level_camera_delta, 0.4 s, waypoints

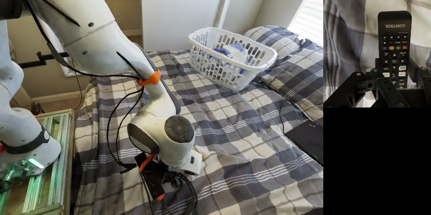R 48 634 246, -2 100 9, -49 -9 87, 43. Camera 779, 3 72 69, 100 -4 0

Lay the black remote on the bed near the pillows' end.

R522514469500519498461
